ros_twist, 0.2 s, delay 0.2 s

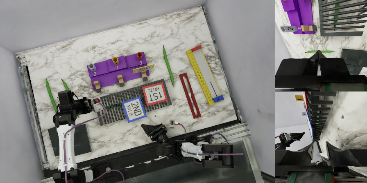R 179 -49 61, 87 32 -37, -32 -20 -93, 45. L 384 229 141, 25 -42 -87, -96 2 -28, 0. Camera 236 -21 1342, 11 -3 -99, -27 -96 0

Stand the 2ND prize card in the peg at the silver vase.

right_twist: {linear: {x: 0.001, y: 0.000, z: -0.002}, angular: {x: -0.01, y: 0.00, z: -0.01}}
right_gripper: {position: 0.046}
left_twist: {linear: {x: 0.002, y: 0.000, z: -0.003}, angular: {x: 0.00, y: 0.01, z: -0.03}}
left_gripper: {position: 0.000}
